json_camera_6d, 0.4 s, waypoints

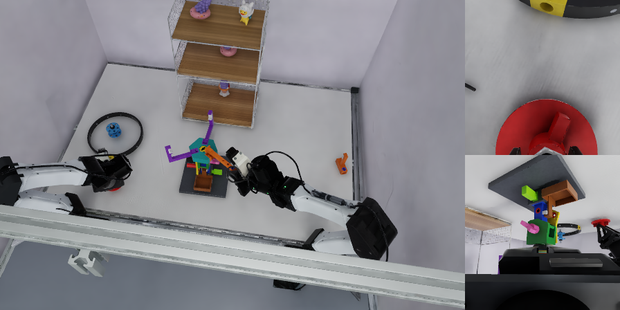R -2 56 1189, -66 -19 72, -65 63 -42, 11. L -434 89 1320, -16 6 99, 96 -23 17, 31. Camera 1202, 1 -54 -84
{"right": {"position": [-0.002, 0.056, 1.189], "rotation": [0.375, 0.751, 0.544, -0.649, 0.632, -0.425], "gripper": 0.011}, "left": {"position": [-0.434, 0.089, 1.320], "rotation": [-0.235, -0.972, 0.023, 0.959, -0.228, 0.170], "gripper": 0.031}}

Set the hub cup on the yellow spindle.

{"right": {"position": [-0.002, 0.057, 1.189], "rotation": [0.380, 0.750, 0.541, -0.652, 0.632, -0.418], "gripper": 0.000}, "left": {"position": [-0.434, 0.068, 1.287], "rotation": [-0.234, -0.972, 0.028, 0.957, -0.226, 0.183], "gripper": 0.000}}
